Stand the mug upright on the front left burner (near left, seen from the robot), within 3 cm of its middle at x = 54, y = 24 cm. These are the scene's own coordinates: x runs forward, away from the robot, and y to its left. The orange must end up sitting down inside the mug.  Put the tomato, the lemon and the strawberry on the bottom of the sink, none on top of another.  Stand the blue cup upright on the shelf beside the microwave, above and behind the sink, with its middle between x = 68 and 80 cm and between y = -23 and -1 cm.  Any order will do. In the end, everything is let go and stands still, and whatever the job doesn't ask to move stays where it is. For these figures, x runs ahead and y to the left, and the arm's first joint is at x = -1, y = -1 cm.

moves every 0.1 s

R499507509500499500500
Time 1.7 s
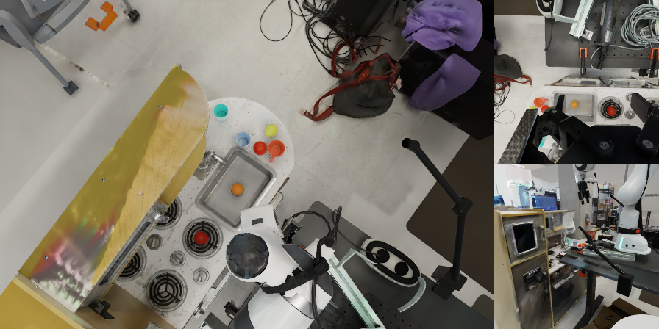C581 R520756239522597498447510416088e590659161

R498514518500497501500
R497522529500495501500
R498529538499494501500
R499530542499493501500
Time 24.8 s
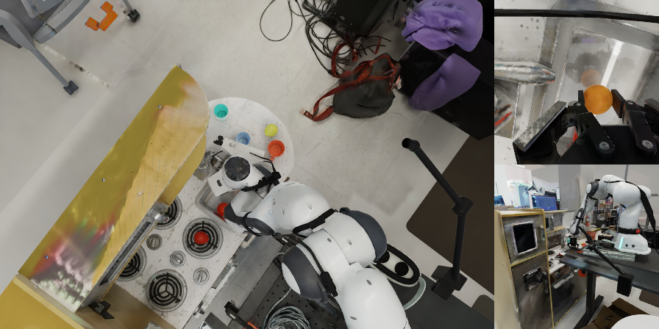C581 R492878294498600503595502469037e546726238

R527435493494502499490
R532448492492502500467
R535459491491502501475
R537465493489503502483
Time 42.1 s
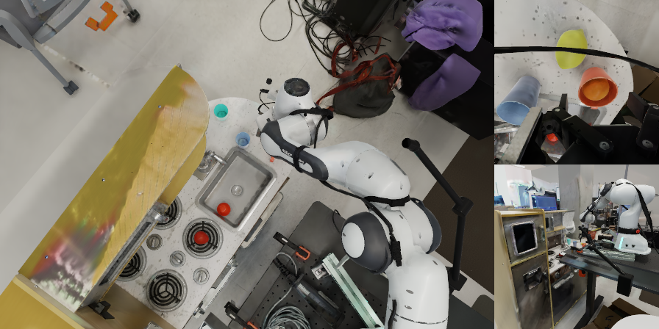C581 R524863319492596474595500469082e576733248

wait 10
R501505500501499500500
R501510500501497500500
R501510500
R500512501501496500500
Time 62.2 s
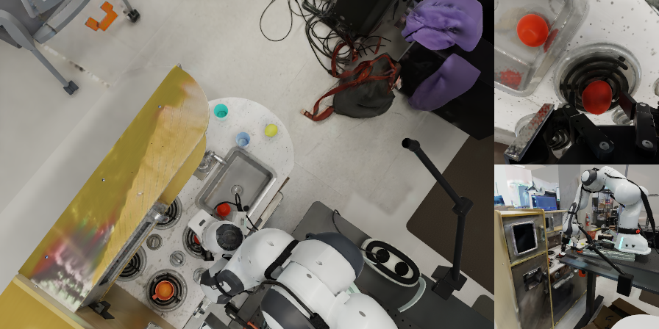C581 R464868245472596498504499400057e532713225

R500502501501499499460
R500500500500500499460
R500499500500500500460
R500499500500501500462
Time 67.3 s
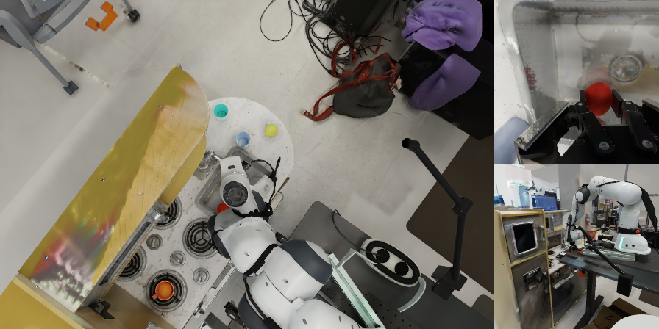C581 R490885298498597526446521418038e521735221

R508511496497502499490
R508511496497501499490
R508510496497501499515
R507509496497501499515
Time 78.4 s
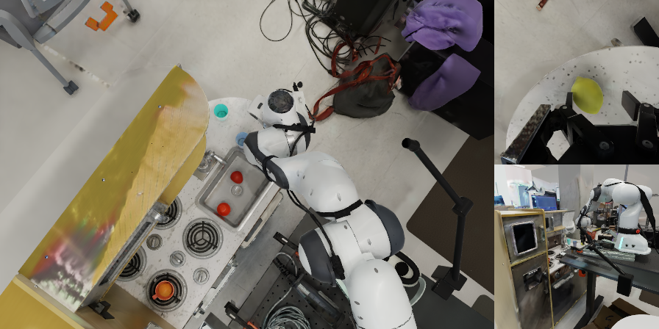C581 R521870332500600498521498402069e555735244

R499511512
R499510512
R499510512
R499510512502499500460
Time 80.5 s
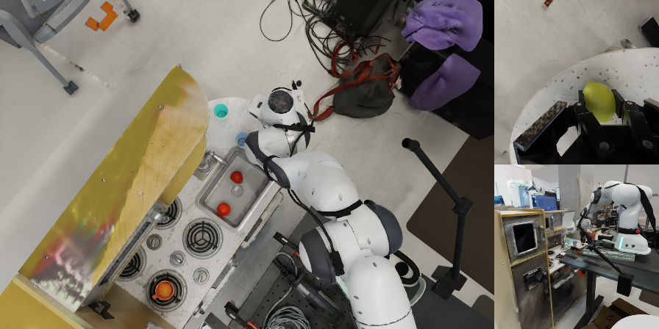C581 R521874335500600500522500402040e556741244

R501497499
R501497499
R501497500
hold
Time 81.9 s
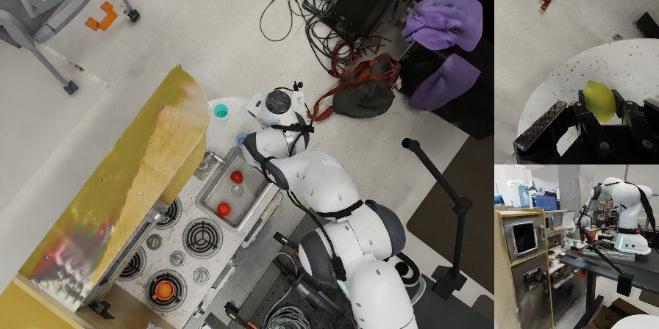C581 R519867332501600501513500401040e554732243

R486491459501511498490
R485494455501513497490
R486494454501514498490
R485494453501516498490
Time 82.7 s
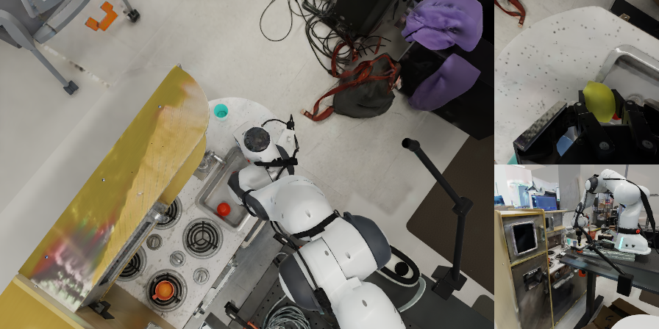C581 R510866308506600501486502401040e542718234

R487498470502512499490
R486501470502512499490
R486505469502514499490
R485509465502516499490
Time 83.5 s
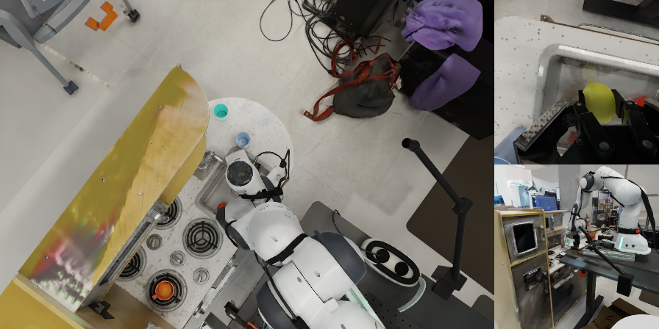C581 R504871287510599501462505408040e531715225

R492530489503511499490
R493533496503509499490
R495533502502508500490
R494531506502506500490
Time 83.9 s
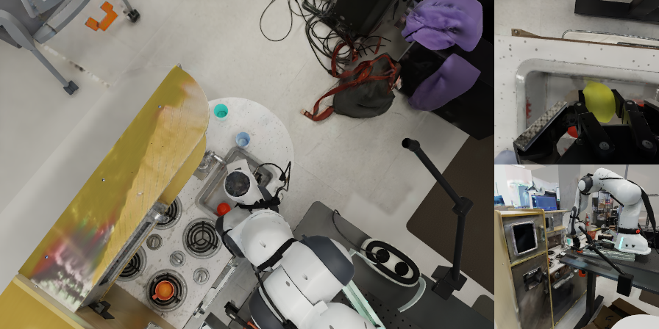C581 R504878281512599500453506412040e527719223

R492528510502505500490
R490522511503504500490
R489520511503503501490
R490519511502503501490e495523502
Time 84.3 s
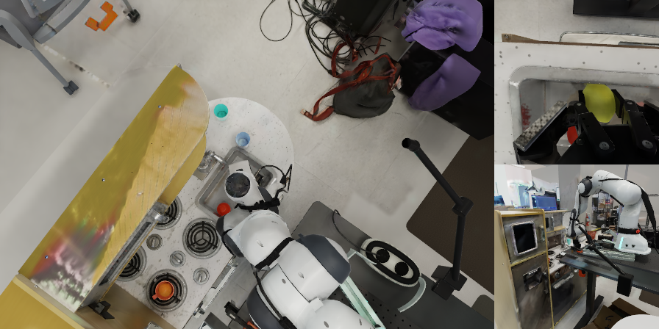C581 R505882281513599501449507414040e526723224

R491519510502502500490
R491520511502503500490
R491519510
R492518510
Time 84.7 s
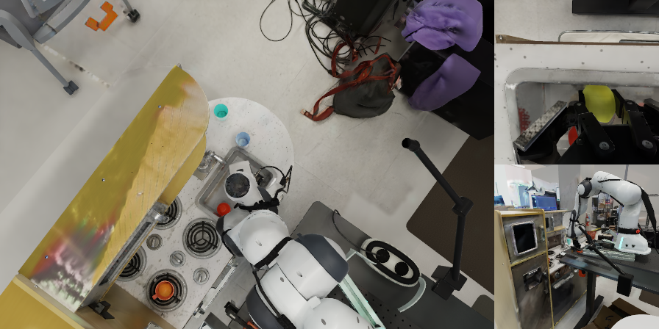C581 R505884282513599501447508415040e526725224

R492517509
R492515509
R492513509
R492512509
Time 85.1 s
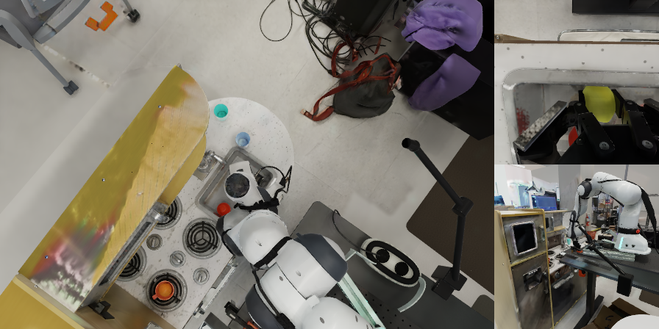C581 R505885282513599501447508416040e525726224

R492511508
R492511508501499501515
R492510508501499501515
R492507507501499501515
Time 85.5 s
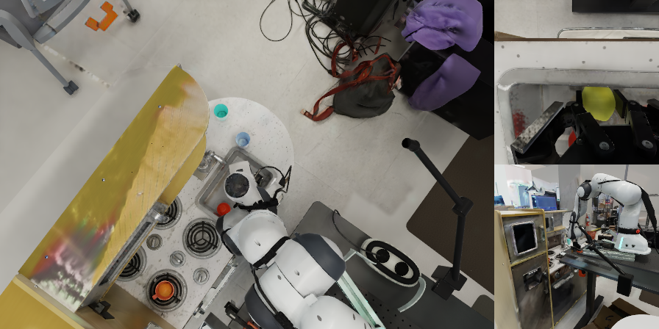C581 R504888282513599502446508416050e525729224

R493503507501499501509
R495499505
R498497502
R500497500
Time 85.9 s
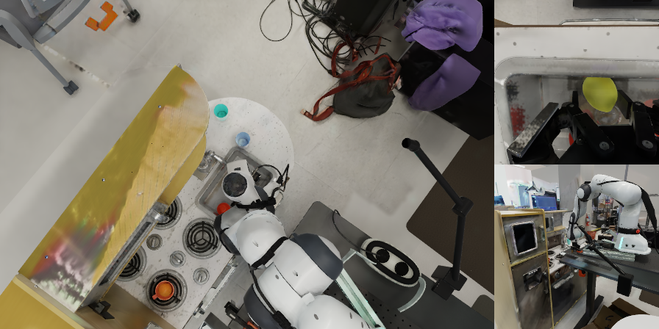C581 R502889284512599503446509416055e524731224

R502497499
R502497498
R502498498
R501498498
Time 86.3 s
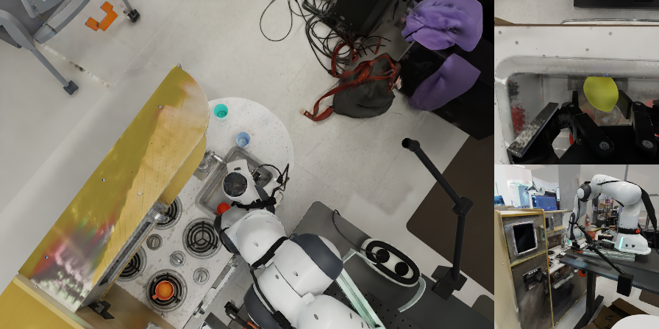C581 R502889284512599503447509416055e525731224

R501498497
R501498497
R501498497
R501498497
R501498497
R501498498
R501497498
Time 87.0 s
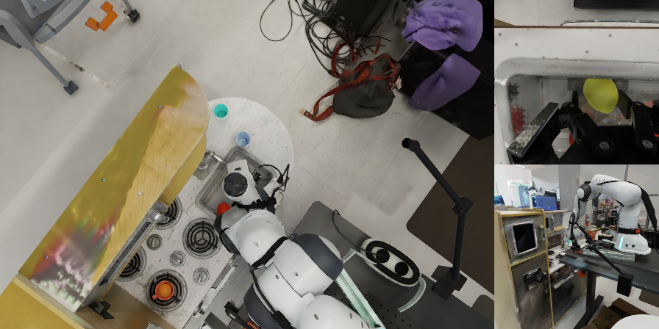C581 R503889284512599503447509416055e525731224

R500497499
R500497499
hold
hold
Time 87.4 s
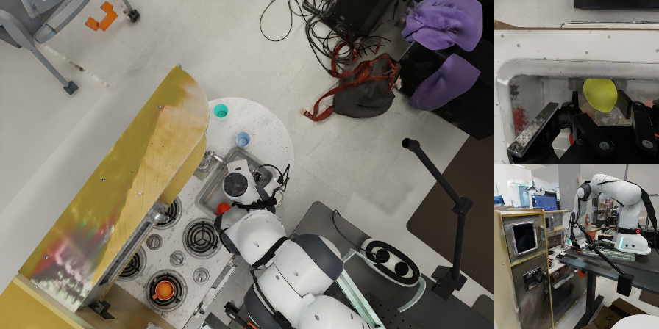C581 R503888284512599503447509416055e525730224

hold
hold
hold
R498492500501500503500
R497483500502500505500
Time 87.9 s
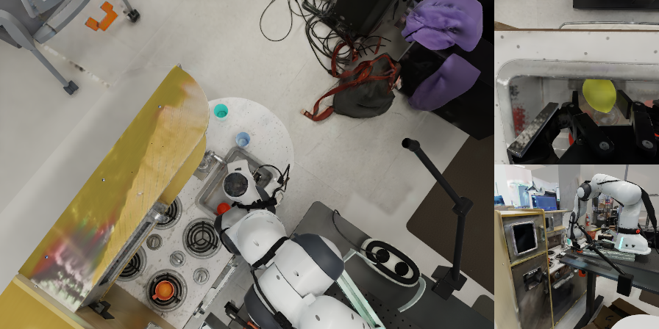C581 R503887284511599502447508416055e525729224

R497473507505501510500
R498465513508501513500
R501462522510502517500
R503462529511502519500
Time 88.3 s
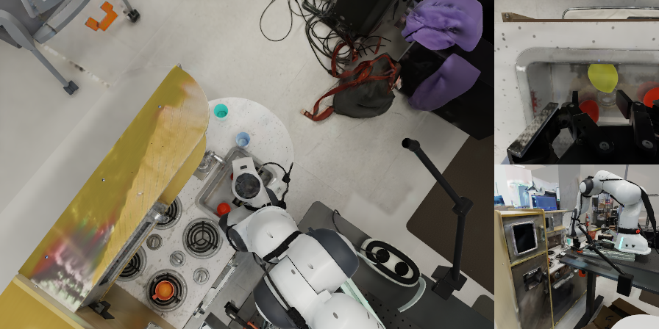C581 R501880287501600508446507416055e530723227

R505464534512502521505
R505468537512502521505
R505471538512502521507
R503474539513502521500
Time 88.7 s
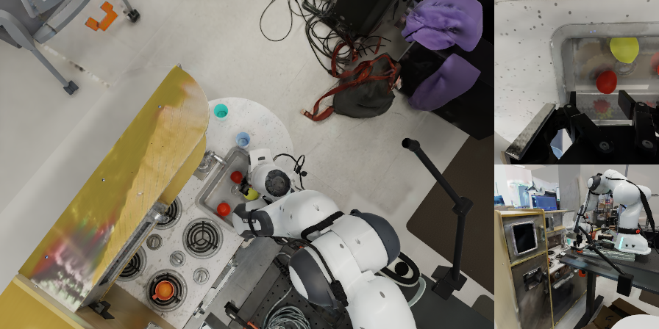C581 R502868300477595521442504419062e550718238

R502477539513501521507
R501482537512501519500
R500491530509502516500
R498497525508502513500
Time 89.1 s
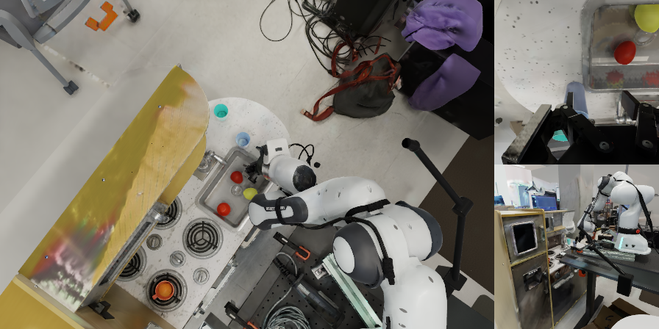C581 R504859310461587530441502419067e570719245

R496501522507502511500
R494502520506502510500
R494504520505502508500
R496506519505502507500
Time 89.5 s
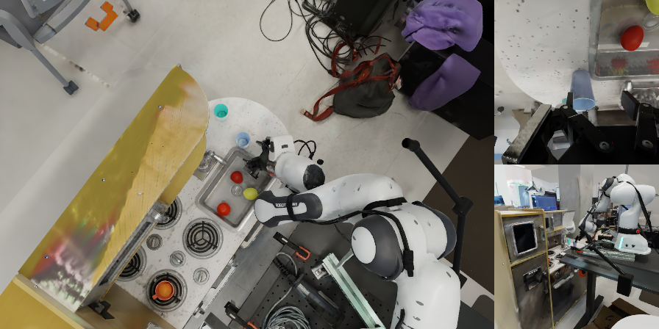C581 R503856314454582534441500419067e578723246

R498507518504502506505
R498508516504502505505
R499508516504502505500
R499507516504502505500
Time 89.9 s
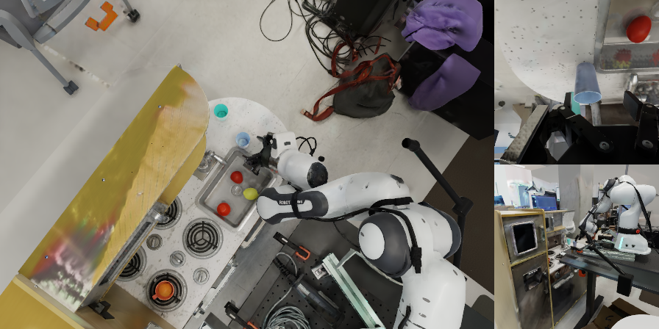C581 R503855317451580536441500419072e582725247

R499508514503502504500
R499510512503502503500
R499511509502502502500
R499512507502502502500
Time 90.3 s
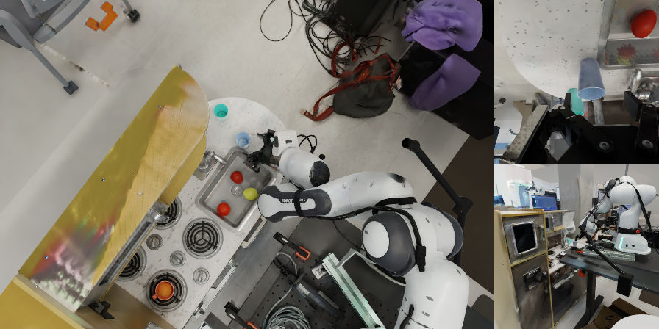C581 R503854319450578537440500420072e584727247

R499512506502502502500
R499512506502502502500
R500512505
R500509504
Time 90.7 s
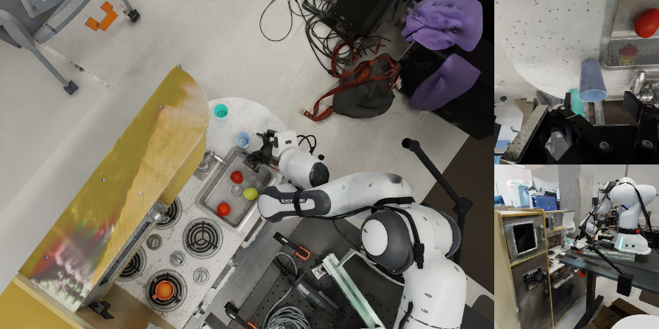C581 R502856320449577538440500420072e584729248

R501505503
R501501502
R500498501
R500497500
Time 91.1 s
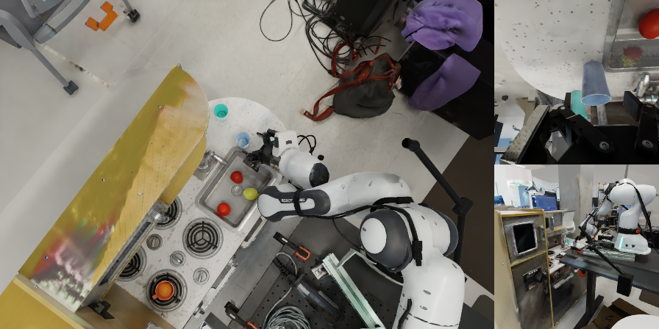C581 R503857321449576539439500420072e584732248

R500497498
R500498498
R500498498
R500498498
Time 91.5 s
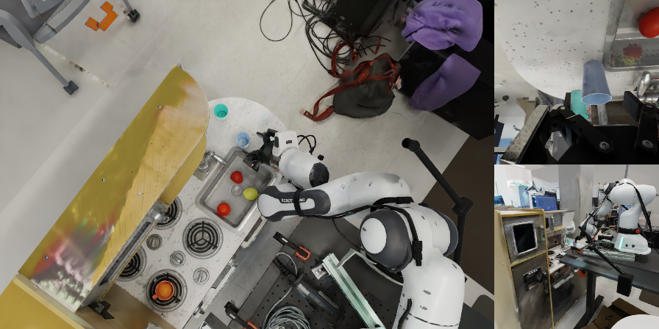C581 R502857321449576539439500421072e584732248

R500498498
R500498498
R501498498
R501498498
R501499497
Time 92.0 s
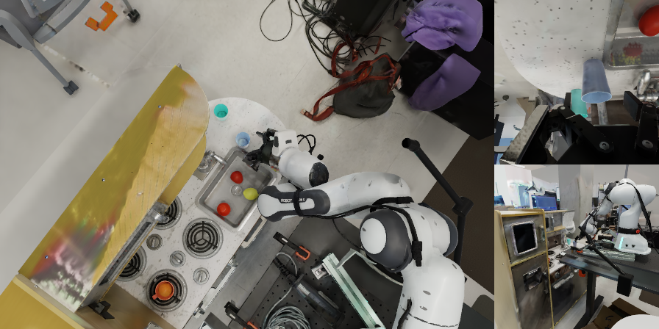C581 R502857321449576540439500421072e584732248

R502500497
R502501497
R502502498
R502501499
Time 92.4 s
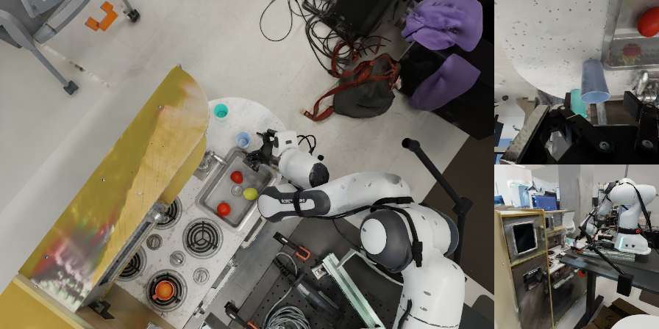C581 R502857321449576539439500421072e584731248

hold
hold
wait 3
R496508502
R492515505
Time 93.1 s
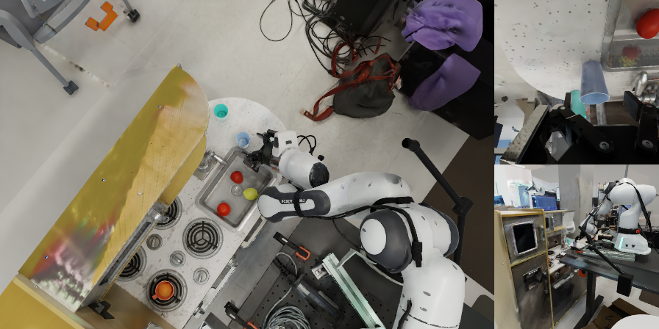C581 R502857320449577538440500420072e583731248

R489521509
R486524513
R485525515
R488522514
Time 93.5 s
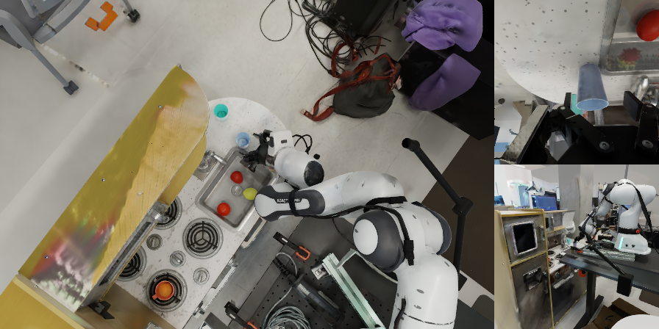C581 R500861321450578537440500420072e581733248

R490521514
R492520513
R493519513
R494517512
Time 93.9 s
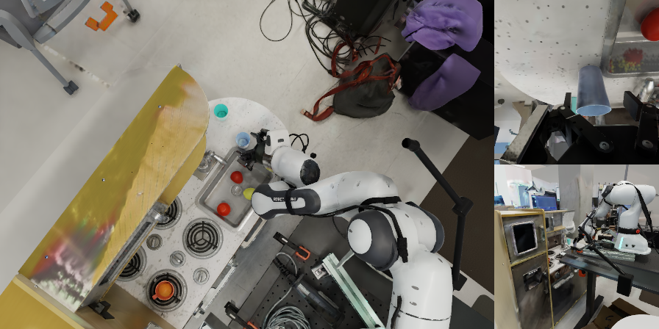C581 R498863322450578537440500420072e579737248

R494517512
R494517511
R495516510
R496515509
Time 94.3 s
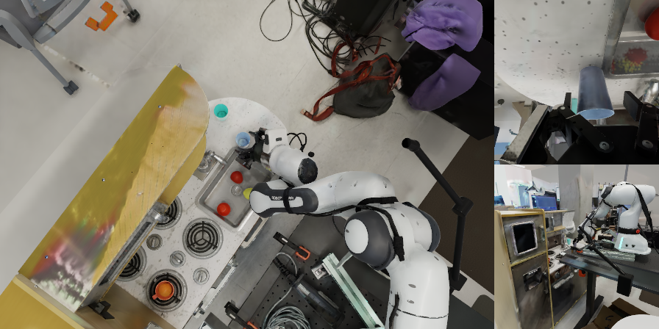C581 R496865323449578537440500420072e578739248

R497514509
R497513508
R498512508
R498511507
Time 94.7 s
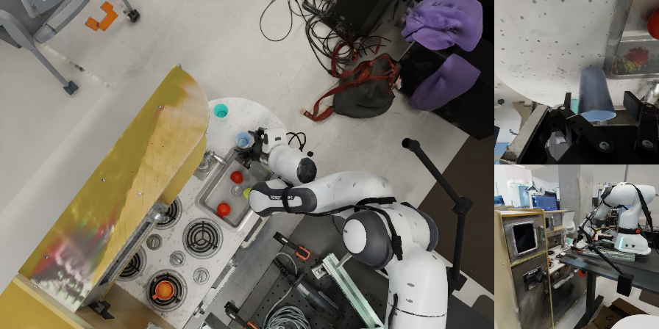C581 R496866324449578538440500420072e577740248

R499511506
R499511506501501501460
R499511506501501501460
R499510505501501501460
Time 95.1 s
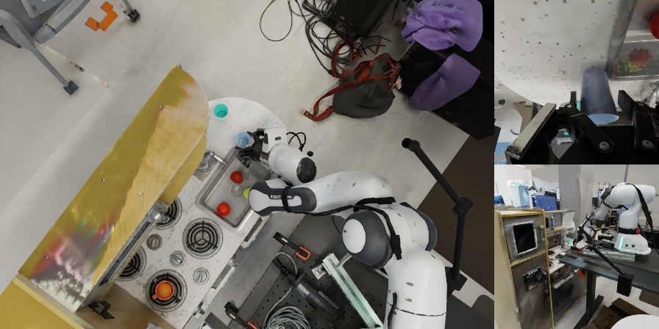C581 R496867325450578538439500420054e577742248

R498507504501501501460
R498503502501500501460
R499501500501500500460
R500501499500499500460
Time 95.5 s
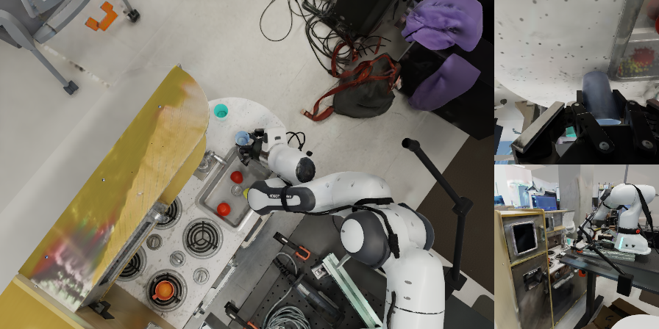C581 R495868326449577539439500421045e577744248

R500501498500499500460
R500501498
R500501498
R501501498
R501501498
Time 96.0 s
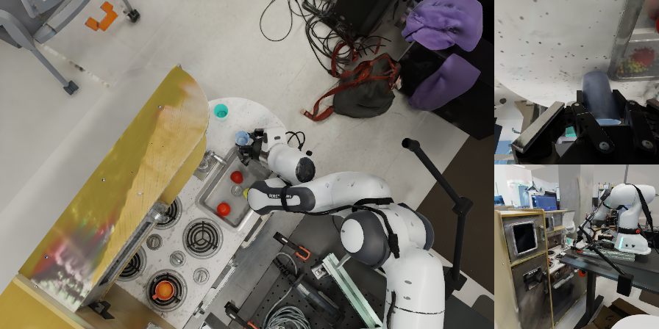C581 R495868326449577539439500421045e577744248

R501501498
R501501498
R501501498
R501501498
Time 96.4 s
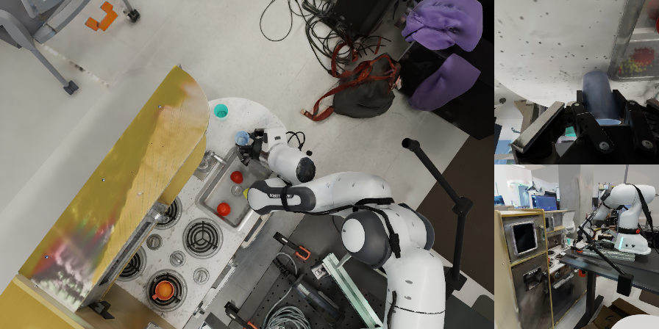C581 R495868326449577539439500421045e577744248

R501501498
R501501498
R501501498
R501501498
R501490498
R501479498
R500457497500501500490
R499436496
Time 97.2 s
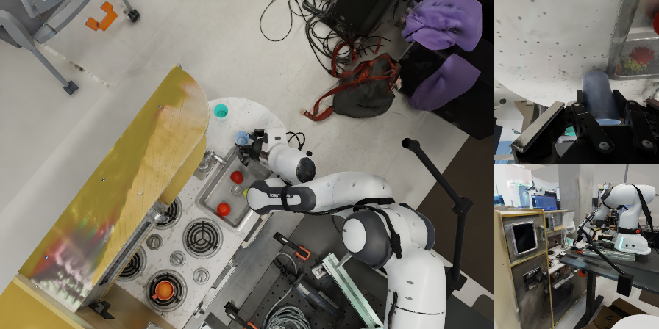C581 R495866326449577539439499421045e577741248

R497415492501502499490
R499426492
R500422486500503499490
R497421477500504499490
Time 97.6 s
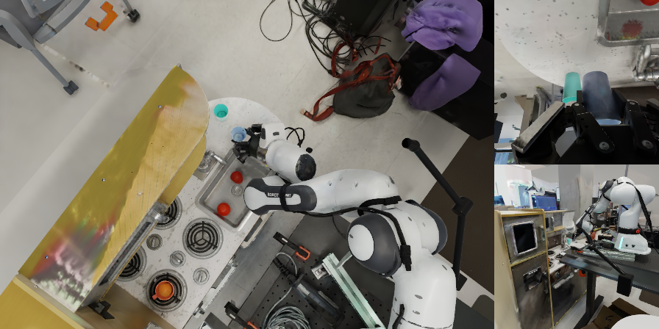C581 R493848325449576539439499421045e576726247

R493416470500505499490
R495432474500504499490
R491432467500505499490
R489431462501505499490
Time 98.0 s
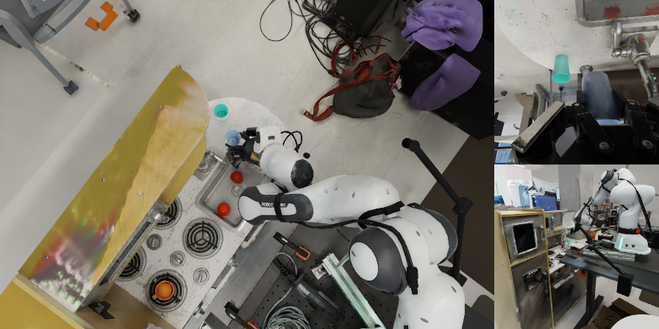C581 R488832317450577539438499422045e573709242

R484429453501506499490
R488442463501505499490
R487440459502505499490
R485440459502506500490
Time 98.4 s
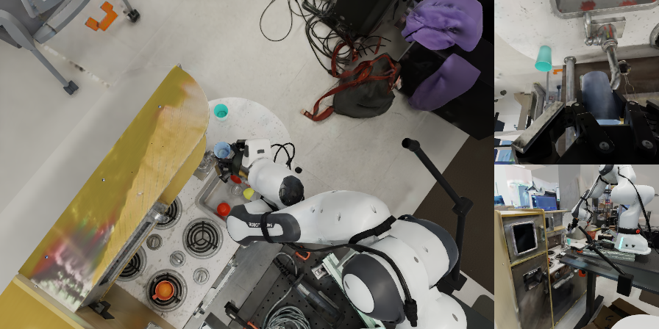C581 R481820305451578539436498423045e566696233

R481436456502506500490
R474440465503506500490
R469445476503505500490
R469459496503505500490
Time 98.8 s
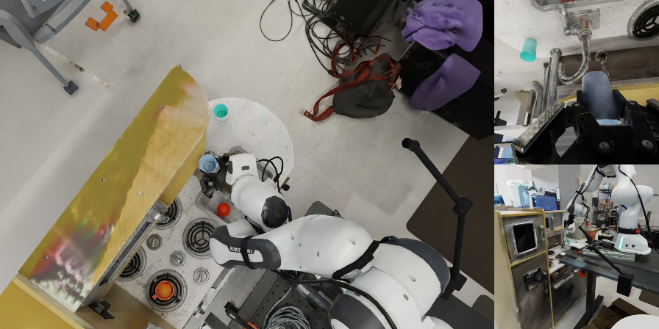C581 R472809295452578540435499424045e558686223

R471471510502504501490
R474479521502504501490
R480482522502503502490
R477483523502503503490
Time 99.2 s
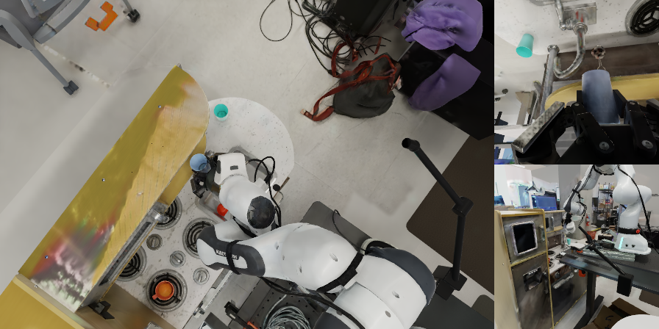C581 R468807295454579540434501425045e552685219

R475484523502503504490
R473485523503503504490
R473487522503503504490
R473488521503503504490
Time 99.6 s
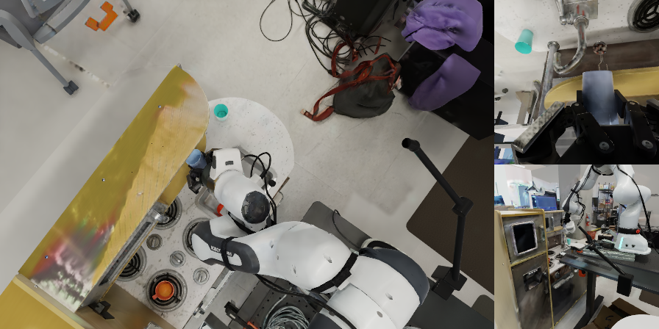C581 R465807298455579541434501425045e550686218

R476488518502503504490
R478491515502503504490
R481493513502502504490
R482496512502502504490
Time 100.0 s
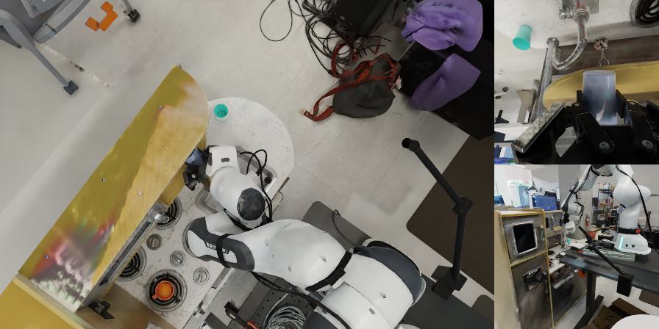C581 R463807300454579541434501425045e548687219

R483497511502502503490
R484496510502502503490
R486495508502502503490
R487494507501502503490
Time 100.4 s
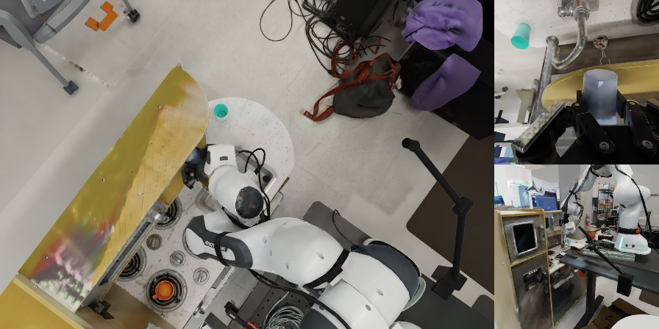C581 R461808301454579541434501425044e547689220

R488493506501502503490
R488493506501502503490
R490493506501502503490
R492493505501502502490
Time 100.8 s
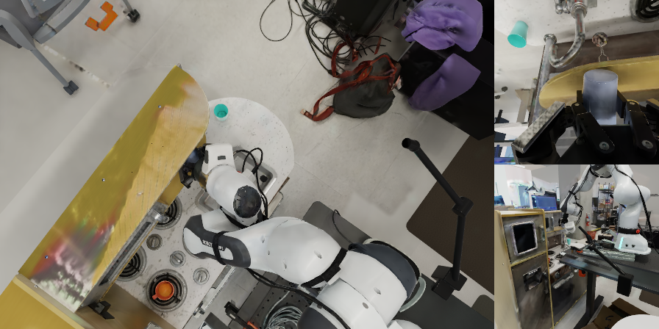C581 R459808302453578542433499426044e546689220

R495493505
R498493504
R500494503
R502496501
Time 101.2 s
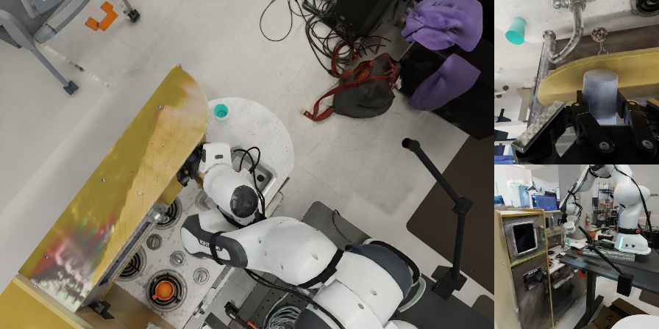C581 R458807303453577543432499427044e545690220

R503497500
R503498499
R502498498
R502498498
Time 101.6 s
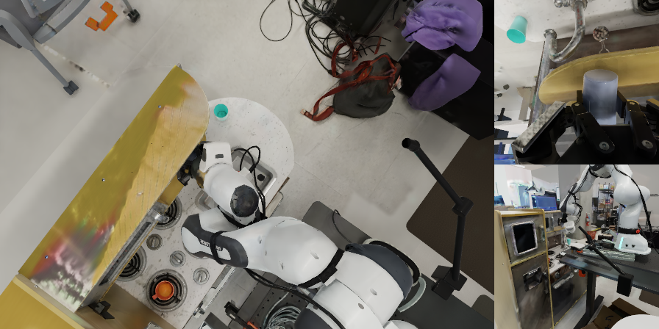C581 R458807303453577543432500427044e545690220

R502498498
R502499498
R502499497
R502499497
R502499497
R502499498
R502499498
R501499499
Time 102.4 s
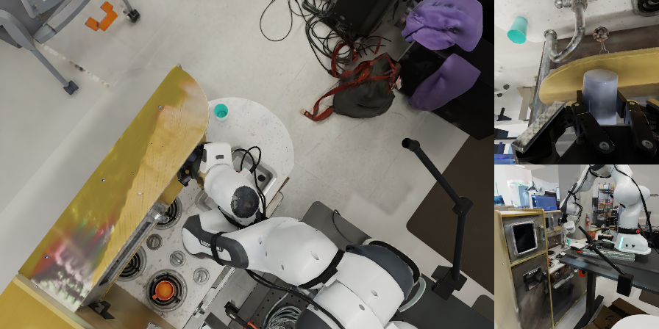C581 R458807303453577543432500426044e545690220

hold
hold
hold
hold
R500500500500500500524
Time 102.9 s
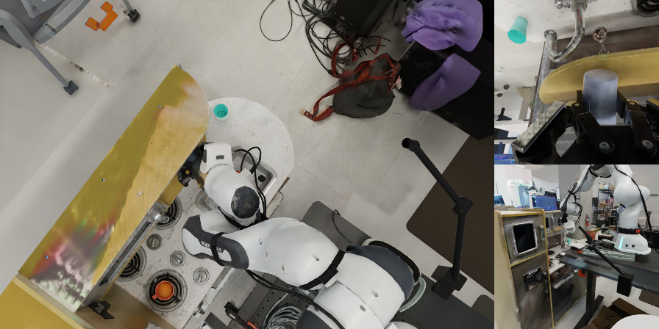C581 R458806303453577543432500426044e546689219

R500500500500500500524
R500500500500500500524
R500500500500500500517
R500500500500500500508
